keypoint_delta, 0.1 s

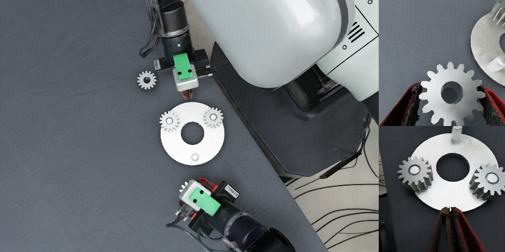R -4 964 226, 18 69 -70, -97 2 -23, 0. L 9 963 11, -54 72 43, 61 0 79, 51. Camera 1012, 0 99 16, 100 0 0

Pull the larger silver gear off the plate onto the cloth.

R446477539495502501495501502 L496507473489498490507497512
